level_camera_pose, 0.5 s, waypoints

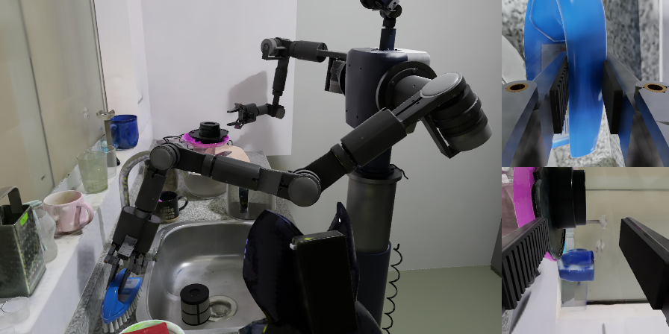R -93 401 1729, -53 -5 -85, 3 -100 4, 50. L -321 590 794, -38 92 -13, -93 -37 6, 20. Camera 839, 0 34 94, 100 0 0
R477600682447495415503400504050 L420648448462592487407463506020

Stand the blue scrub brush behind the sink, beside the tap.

R477600682447495415503400504052 L419651449462592487407463507014
